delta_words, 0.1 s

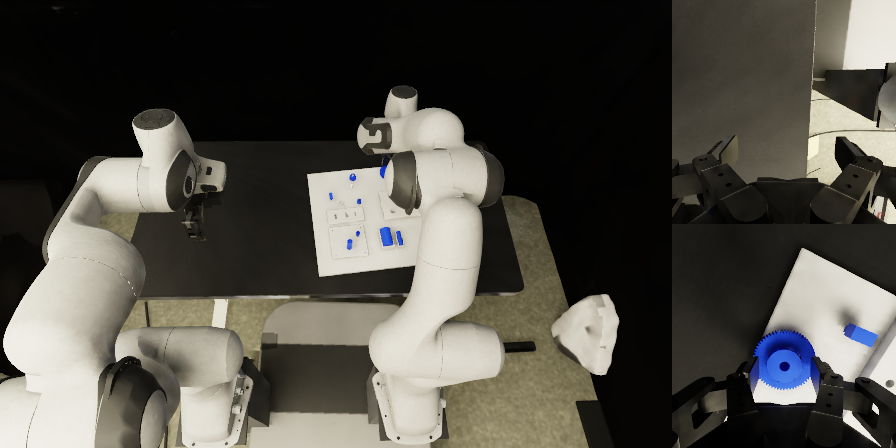R 191 1099 865, 0 100 0, 53 0 -85, 47. L -311 843 497, 0 100 -4, 3 -4 -100, 85. Camera 1140, 1 86 50, 100 -1 0

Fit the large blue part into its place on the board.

R down 2 tipaway 0 close 1
